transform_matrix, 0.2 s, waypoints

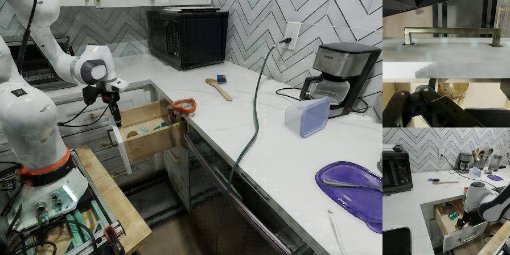R 291 203 -81, 0 1 -100, 24 97 1, 80. Camera 37 -609 404, 55 62 -56, 74 -67 -1
matrix: -0.971 0.239 0.001 0.291 0.239 0.971 0.012 0.203 0.002 0.012 -1.000 -0.081; gripper: 0.080

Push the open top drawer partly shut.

matrix: -0.971 0.238 0.002 0.274 0.238 0.971 0.005 0.206 -0.001 0.005 -1.000 -0.078
